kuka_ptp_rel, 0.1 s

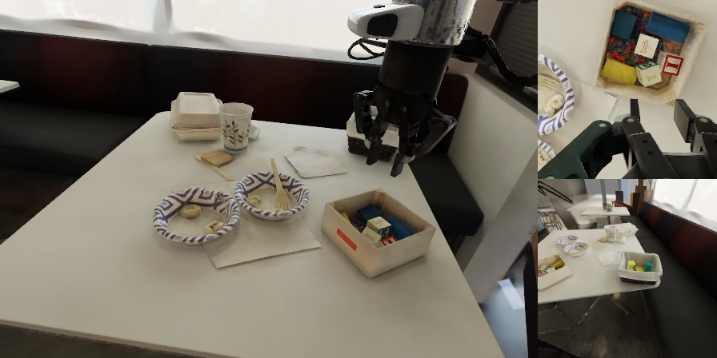R joints -12 -13 7 -159 2 146 -83, 381 -40 176, 0 -1 -100, -97 26 0, 38. Camera 312 409 397, 43 -73 -53, -84 -54 6

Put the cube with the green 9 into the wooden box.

PTP_REL {A1 -0.06, A2 -0.06, A3 0.01, A4 -0.01, A5 0.00, A6 -0.06, A7 -0.04}
